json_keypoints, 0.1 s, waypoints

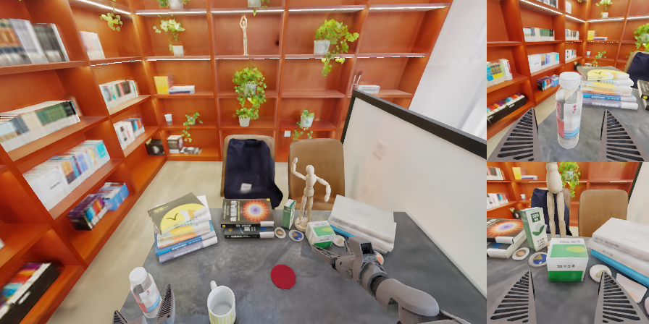R 533 -294 63, 86 12 -50, 13 -99 0, 119. L 312 292 137, 81 47 -34, 50 -86 0, 119. Base. Camera 50 25 716, 86 1 -50, 0 -100 -1
{"right": {"points": [429.5, -307.8, 122.6, 523.4, -225.1, 63.0, 541.7, -362.8, 62.5]}, "left": {"points": [214.1, 235.8, 177.7, 346.6, 232.3, 137.0, 276.8, 352.5, 136.7]}, "base": [0.0, 0.0, 0.000]}

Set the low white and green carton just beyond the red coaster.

{"right": {"points": [442.2, -304.8, 120.3, 536.3, -222.7, 60.2, 553.9, -360.4, 59.9]}, "left": {"points": [214.4, 236.1, 177.4, 346.7, 232.3, 136.2, 277.3, 352.7, 136.5]}, "base": [-0.3, 0.0, 0.000]}
